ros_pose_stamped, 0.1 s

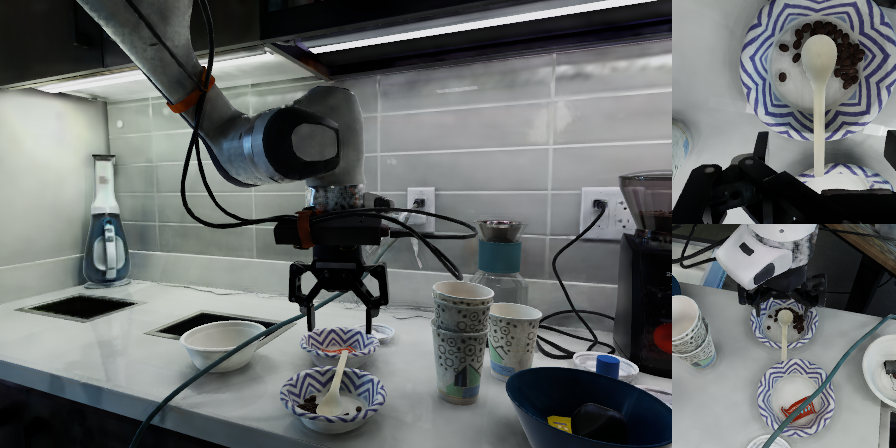R 559 86 109, 2 0 -100, -73 68 -2, 84. Camera 261 -408 323, 51 86 -9, 86 -51 -1
pose: {position: {x: 0.5591, y: 0.0864, z: 0.1092}, orientation: {x: -0.397, y: 0.918, z: -0.006, w: 0.011}}
gripper: {position: 0.0844}

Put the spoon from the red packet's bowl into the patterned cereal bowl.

pose: {position: {x: 0.5555, y: 0.0894, z: 0.1129}, orientation: {x: -0.401, y: 0.916, z: -0.001, w: 0.000}}
gripper: {position: 0.0877}
